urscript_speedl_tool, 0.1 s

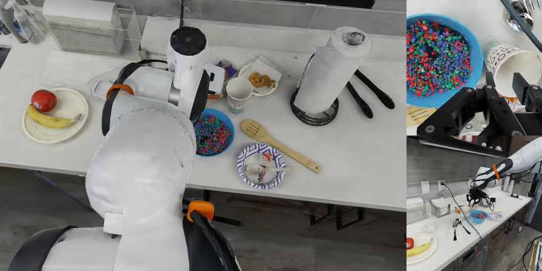R -49 749 497, -6 97 25, -55 -24 80, 30. Camera 915, 0 89 45, 100 0 0

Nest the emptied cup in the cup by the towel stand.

speedl(in_tool([-0.035, -0.020, -0.007, 0.00, 0.04, 0.02]), a=5)
rq_move(169)
